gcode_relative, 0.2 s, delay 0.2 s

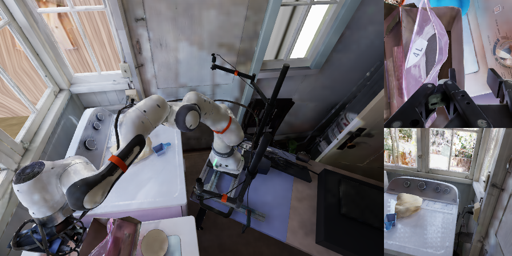R 298 740 290, -11 28 -95, 94 33 -1, 46. Camera -124 664 1041, 29 -58 -76, -90 -44 0

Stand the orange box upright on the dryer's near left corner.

G91 G1 X-0.8 Y1.1 Z-20.3 A0.0 B0.2 C1.3 S45.6
